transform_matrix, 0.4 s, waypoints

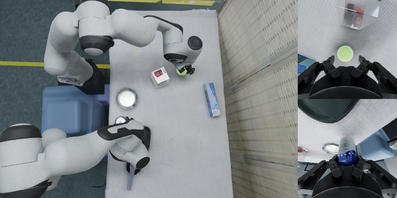R 269 -78 105, -39 59 -71, -84 -55 0, 63. L 628 256 74, 0 3 -100, -60 80 3, 84. Camera 426 -173 1243, 0 19 -98, 100 -1 -1
right matrix: 0.388 -0.836 -0.389 0.269 -0.591 -0.549 0.591 -0.078 -0.707 0.001 -0.707 0.105; gripper: 0.063
left matrix: -0.803 -0.596 -0.004 0.628 -0.596 0.802 0.034 0.256 -0.017 0.030 -0.999 0.074; gripper: 0.084

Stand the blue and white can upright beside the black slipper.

right matrix: 0.387 -0.834 -0.393 0.269 -0.587 -0.551 0.593 -0.077 -0.711 0.001 -0.703 0.107; gripper: 0.023
left matrix: -0.808 -0.589 -0.003 0.628 -0.589 0.808 -0.002 0.250 0.004 0.000 -1.000 0.079
